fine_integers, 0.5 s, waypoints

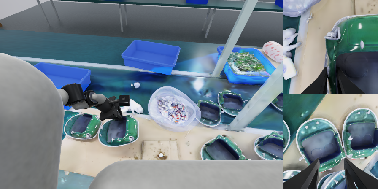R 177 -367 183, 10 27 -96, 86 46 22, 37. L 432 156 119, 4 -50 -86, -100 -1 -5, 14. Base. Camera 62 58 651, 70 0 -72, 0 -100 0
17665,-36718,18270,-15421,-26463,-4366,3679,43167,15583,11879,19393,-19468,5677,1416,0,0,0

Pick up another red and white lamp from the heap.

27130,-28717,19117,-8877,-31263,-3184,3814,43111,15573,11789,19478,-19463,5717,0,-29,-25,-6
